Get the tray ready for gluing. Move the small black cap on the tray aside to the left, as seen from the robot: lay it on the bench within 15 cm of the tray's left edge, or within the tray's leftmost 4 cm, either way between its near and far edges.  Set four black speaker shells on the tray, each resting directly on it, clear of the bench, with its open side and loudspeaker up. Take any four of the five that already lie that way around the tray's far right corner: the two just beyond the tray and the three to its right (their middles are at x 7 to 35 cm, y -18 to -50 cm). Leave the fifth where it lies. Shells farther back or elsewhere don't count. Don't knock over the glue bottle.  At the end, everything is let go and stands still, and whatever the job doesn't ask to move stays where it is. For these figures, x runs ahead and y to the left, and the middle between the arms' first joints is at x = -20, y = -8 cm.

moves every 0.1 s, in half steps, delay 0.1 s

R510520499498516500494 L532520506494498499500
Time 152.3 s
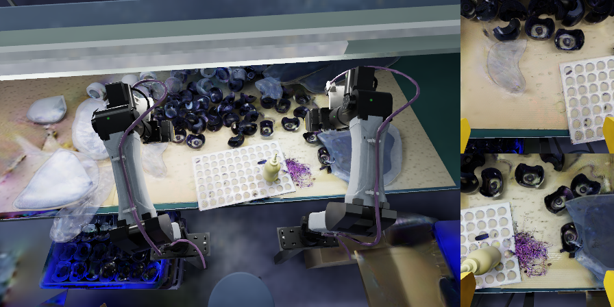C559 R573654367497588547600500505092 L437655359500588547600497506093

R518540498494532499494 L561540513488498499500
R529562495492550501488 L598566519480494500495
R537564494494564499491 L610576527478486501495
R545564493498574498486 L615584533478480501494
R551564496500580496490 L612588537477474503500
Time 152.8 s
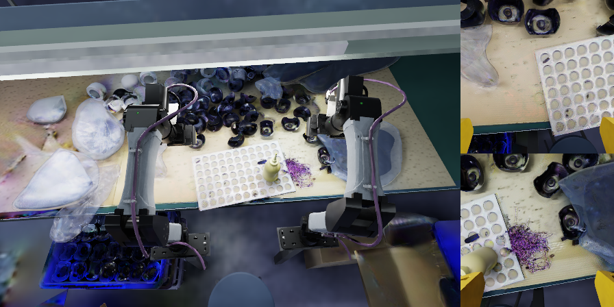C559 R576669366506593537598501480075 L458667361504594533600496500087

R553566496500584496486 L613588535477472503495
R555566498500586498491 L617586534477472503500
R555570498500588500486 L619586532478474501500
R557578498498590500490 L623582530480476500500
R559586497496590502486 L629572535484476498494
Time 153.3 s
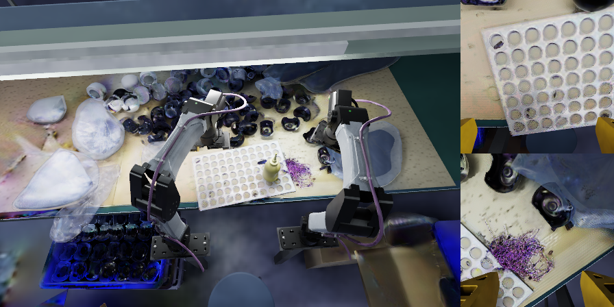C559 R583684365520595525578500437052 L484688365499599511600500507083

R559588495496590502491 L635570532482478496494
R557586493498588502487 L640572526480480496494
R555586492498586502491 L641578518474482495500
R551582492498578502489 L636576510472484495495
R547580491500572502493 L629574503470484495500
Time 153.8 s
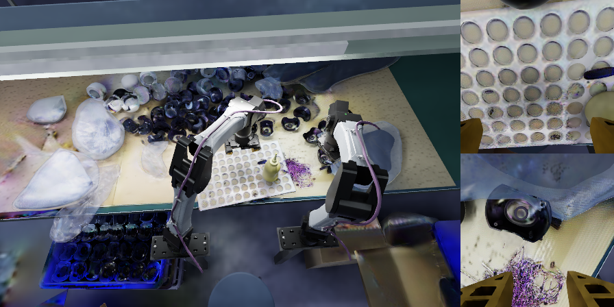C559 R592703364523597509538499407033 L514705373501600500599499514073

R539572492500552500495 L598562489470486499500
R533566494500536498500 L575550478470488503500
R523542495498522496500 L534528470475490507500
R515522494498514496500 L506510468479492508500
R511508493498510496500 L484500464481494510500
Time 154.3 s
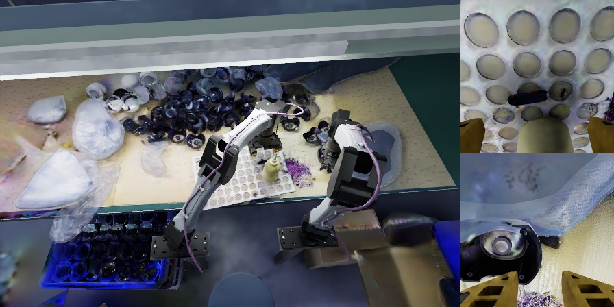C559 R597713365523597506518502402028 L531715375505599492598496518071

R510506487494508495500 L483496472485494508500
R508506483492506497500 L487498476487496509500
R508506481492506497500 L486498478489496509500
R508506483492504497500 L488502481489498507500
R506506487494504497500 L488508483491498507500
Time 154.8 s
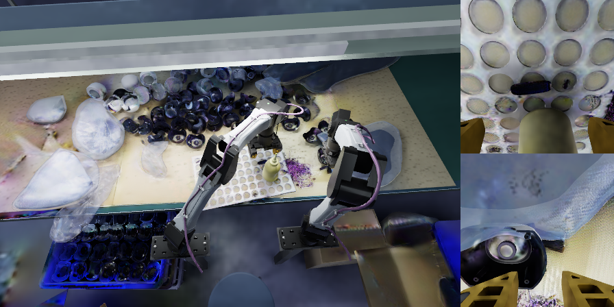C559 R598714365524597505515502401028 L530714373504599488598499520071

R501504490 L491508487493500505500
R501502492 L495506491
R499502494 L498504496
R498500496
R498502496
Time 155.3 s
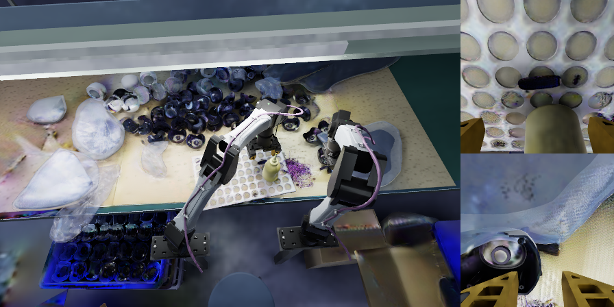C559 R598714364525597504514500401028 L529714372502599486598501521071

R498500496
hold
hold
hold
hold
hold
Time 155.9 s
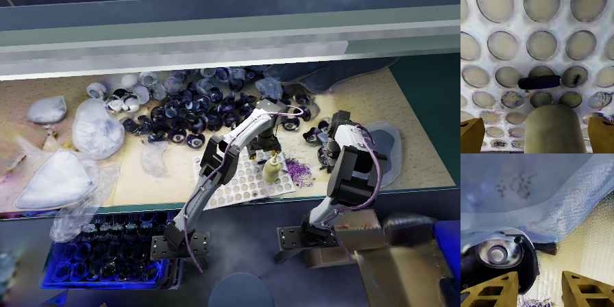C559 R598714363525597503514499401028 L529715371502599486598501521071

hold
R503510506 L505522509502490496500
R505522511504498498500 L514542520507482493500
R507532513 L516552522509482493500
R510536515 L521542529513486489500
R512532517506498499500 L516528522511492491500
R512530516504498498500 L509518513507494495500
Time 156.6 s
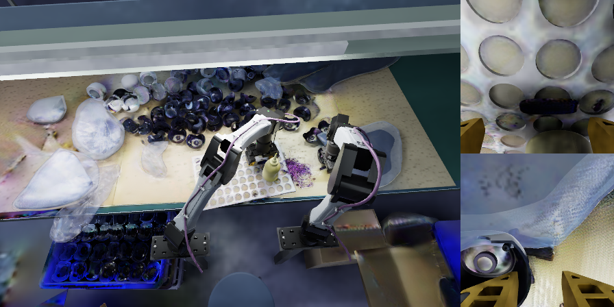C559 R599720362524597500513497401028 L528726370500599483596505527071

R508520515504496498500 L509504513507496495500
R506512515506496499500 L510496515507496493500
R505504513506496499500 L510498515507498493500
R505502513506496499500 L510498515507498493500
R503502512504496498500 L510498515507498493500
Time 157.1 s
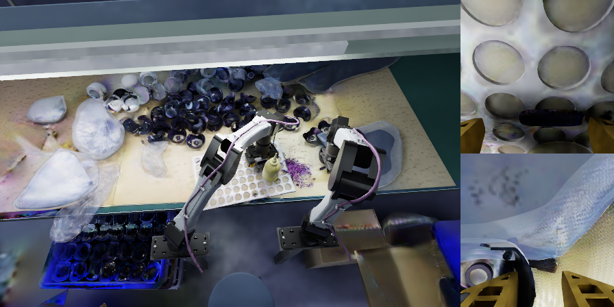C559 R599722363524597501513498401028 L528726370500599483596505527071

R503502512504496498500 L510498515507498493500
R501502510 L508496515507498493500
R501502506 L509496513507498495500
R500502504 L509496513507498495500
L509496513507498495500
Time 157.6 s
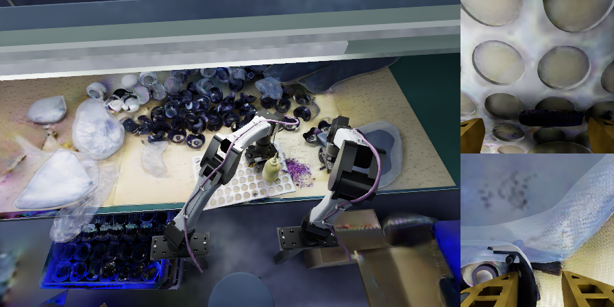C559 R600722364525597503514499401028 L528726370501599483596504528071

L507496513507498495500
L507496513506498497500
L507496513504498496500
L505496509
L498494500
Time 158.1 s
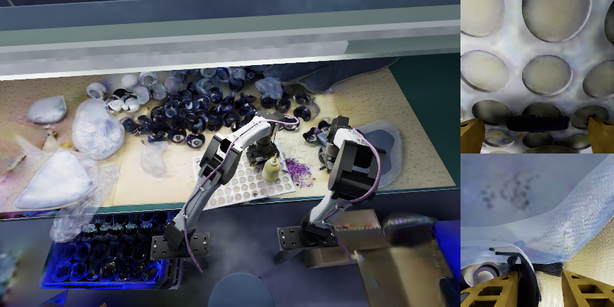C559 R600722364525597503514499401028 L530727372504599487596500529071

L496494496
L496494496
L496494496
L496494496
L496496496
L494496495
L493500493
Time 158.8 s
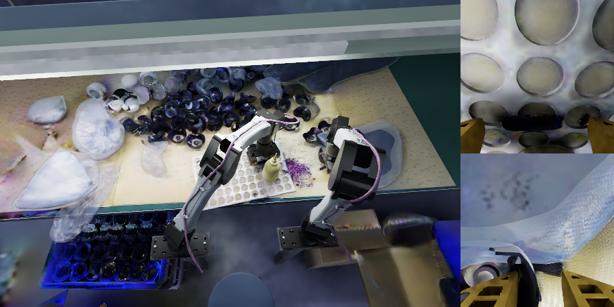C559 R600722364525597503514499401028 L530726372505599487596499529071

L493500491
L495502493
L496502496
hold
hold
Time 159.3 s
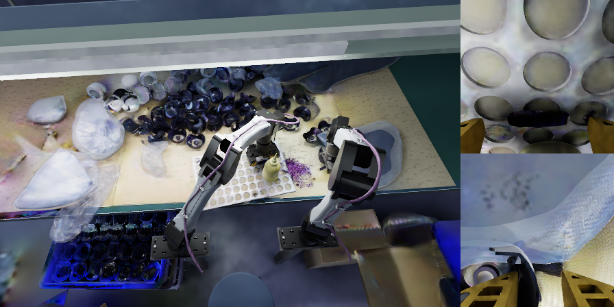C559 R600722364525597503514499401028 L530726371504599486596501529071

hold
L498502504
L497502508
L497502508
L499504508
L496506504
L496508504
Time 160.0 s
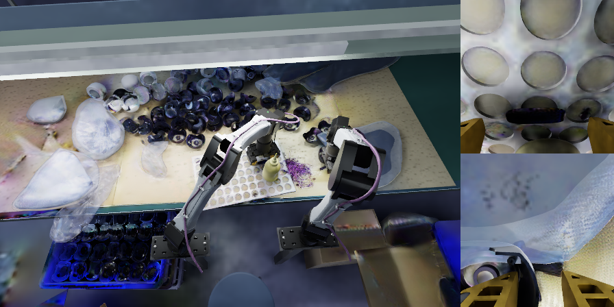C559 R600722364525597503514499401028 L530725372504599486596500529071

L496508504
L496508504
L496506504
L498504502
hold
hold
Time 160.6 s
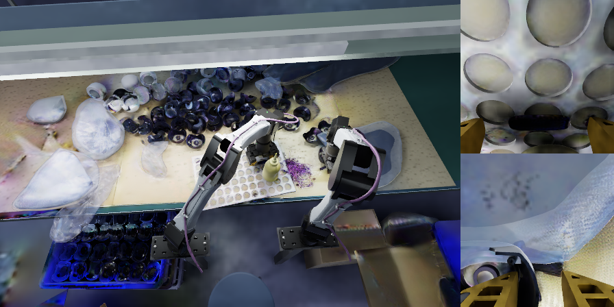C559 R600722364525597503514499401028 L529726372503599485596501529071

hold
L502512500
L502526500
R500500500500500500471 L502524500500502500460
R500500500500500500471 L502524500502502500460
R500500500500500500489 L502520502502500498460
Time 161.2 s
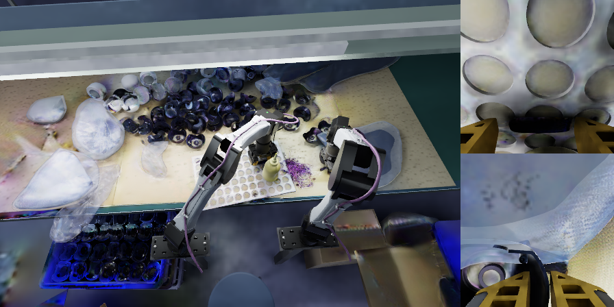C559 R600722364525597504514500401009 L529727372504599485596501528043

R498500496498500500491 L500520502502500500460
R498500496498500500491 L500520502502500500460
R498500496498500500491 L500520502502500500460
R496464485 L500468502
R491428475 L500418502
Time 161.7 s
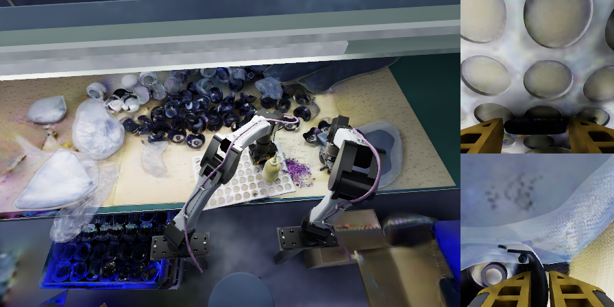C559 R600722364525597504514500401009 L529727372504599485596501528043

R462390482498488500491 L480402496
R437356505504478498492 L457404487
R401376553510458497492 L405440465495500506490
R377418574508446499492 L374446461
R364458581502438500492 L353448465506500497490
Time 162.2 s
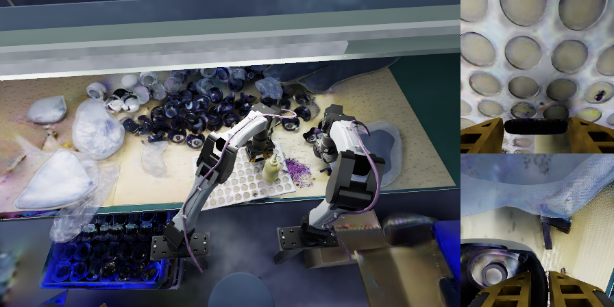C559 R582705369524597509538499407009 L515718366499597477595508529043

R365476589500438500492 L355450481517502490490
R366478599502436500492 L357460486521504488490
R363474605506434501492 L357470486521506490490
R358472600506430503492 L355476479521508492490
R352472596506426505492 L354480475521510494490
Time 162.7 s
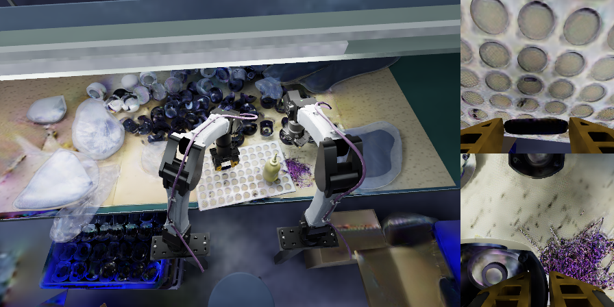C559 R554704387519597516574497432009 L482715357504597477594504533043

R342478558504418504492 L353480467521512496490
R334480525504410504492 L351480465520512498490
R345484462502412504492 L350484461518512500490
R360484425503416506492 L348488458518514502490
R388488388505428509492 L387524469516516504490
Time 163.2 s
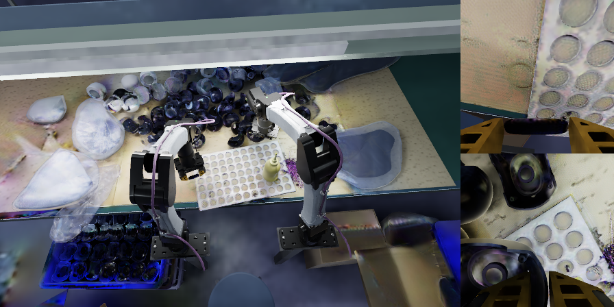C559 R527706385511597519597494475009 L454714348507598480593500536043

R408478369509438511492 L426556481516518504490
R414464369514446516492 L468566500514518504490
R412464373516450518492 L484560516516514504490
R425500403514462518492 L489548527515508506490
R442532431510472517492 L489540523513504506490
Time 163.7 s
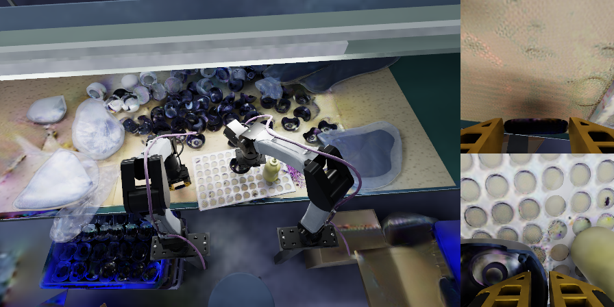C559 R513707353504598520599493515009 L446725343507598481596499529043

R461546475510488517492 L490522517511502505490
R467540504512498519492 L490510515509502505490
R461520520514500522492 L491504511509500505490
R461512522512502521492 L491502507507500505490
R465504520510502517492 L493502505506500505490
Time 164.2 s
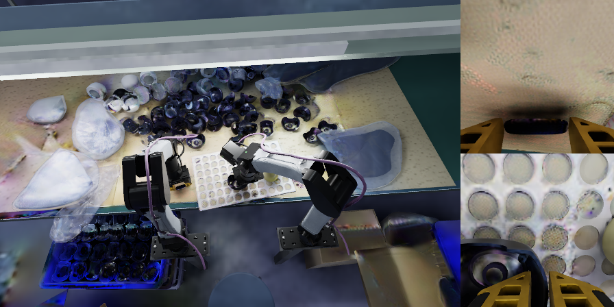C559 R513717349502598521598493521009 L446728345507598484596498528043

R470498515508502515492 L494502503506500505490
R473496511507502513492 L494500503506500505490
R477494509505502513492 L496498504
R477494509505500511492 L497494506
R479494508505500511492 L497494506
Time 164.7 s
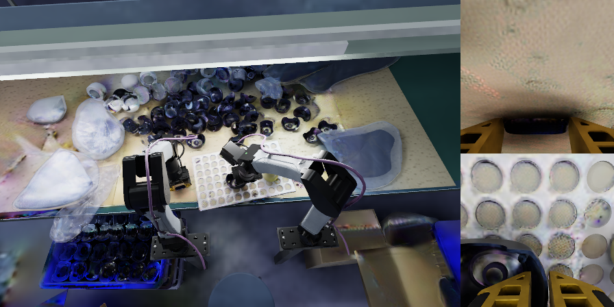C559 R511718350500597523598495520009 L445729345505599484596500528043

R481496506503500510492 L499494506
R486496502501500508492 L500494504
R490496501 L500496502
R494496499 L500498500
R498496500
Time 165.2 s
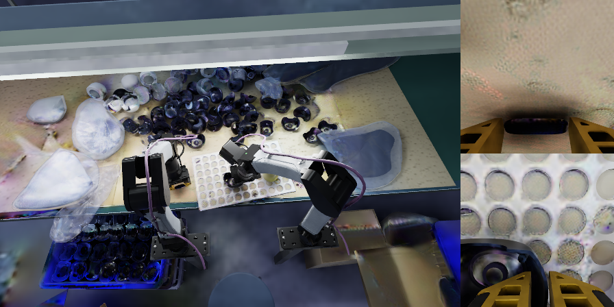C559 R509718351496597524598499520009 L445728345504599487596500528043

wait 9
R500504500 L502502498
R500510502 L502506498
R500508502502500500520 L502504498498500500516
R500508500500500500520 L502504500498500500516
R502470504500500498516 L500468500500500500515
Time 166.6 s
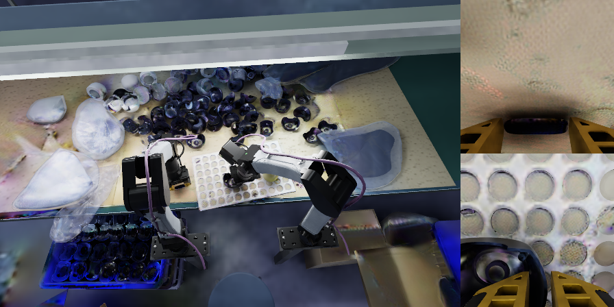C559 R509718351495597524598500520027 L445728345504599486596500528057

R505434507 L500432500
R515416558500494500500 L482390496519500506500
R528410604502488500500 L463360492539500513500
R550436639500482498500 L446370476552500518500
R558466644495474491500 L439394469556504521500
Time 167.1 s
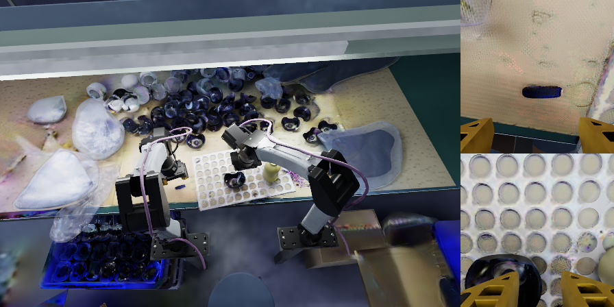C559 R511702366491595529598504518027 L439708347499600510595498531058

R574500625489464489500 L451438468542506519500
R590510611487458488500 L462466478530510516500
R620514576491456493500 L480486496515512510500
R635516552493456495500 L491494509509510505500
R646524523492456497500 L498498516506510501500
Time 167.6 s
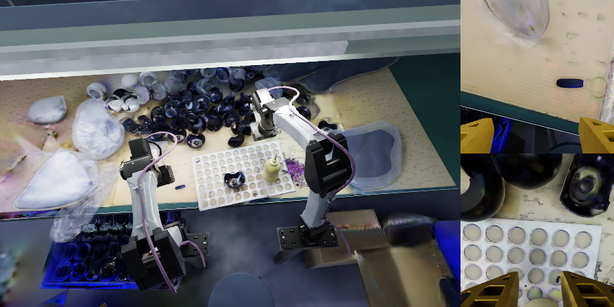C559 R534701390492596526595500530027 L432699340490595529595500531058

R648530505492454497500 L500500518506508501500
R650536493494454499500 L500500516506506501500
R646532493496454500500 L500500518506506501500
R641528496498454502500 L500498516506504501500
R635530497498456502500 L500498514
